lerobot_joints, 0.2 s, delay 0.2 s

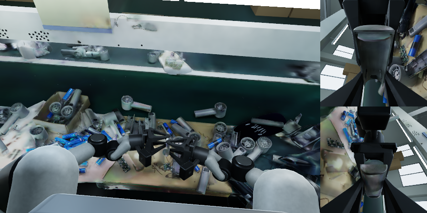R joints -6 60 -39 -119 -41 -32 2, 358 -7 145, 31 94 -13, 37 0 93, 32. L joints -15 47 -42 -100 -42 -44 4, 392 3 131, 24 -97 -10, -37 0 -93, 32. Camera -24 10 758, 68 3 -73, 8 -100 3
{"right_j1.pos": -5.9, "right_j2.pos": 59.6, "right_j3.pos": -39.1, "right_j4.pos": -119.0, "right_j5.pos": -41.0, "right_j6.pos": -32.4, "right_j7.pos": 2.5, "right_grip.pos": 35, "left_j1.pos": -15.0, "left_j2.pos": 47.2, "left_j3.pos": -42.5, "left_j4.pos": -100.2, "left_j5.pos": -42.5, "left_j6.pos": -43.7, "left_j7.pos": 3.9, "left_grip.pos": 36}

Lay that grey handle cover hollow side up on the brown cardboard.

{"right_j1.pos": -5.9, "right_j2.pos": 59.6, "right_j3.pos": -39.1, "right_j4.pos": -119.0, "right_j5.pos": -41.0, "right_j6.pos": -32.5, "right_j7.pos": 2.1, "right_grip.pos": 0, "left_j1.pos": -13.4, "left_j2.pos": 46.9, "left_j3.pos": -41.0, "left_j4.pos": -100.6, "left_j5.pos": -42.8, "left_j6.pos": -43.9, "left_j7.pos": 3.4, "left_grip.pos": 0}
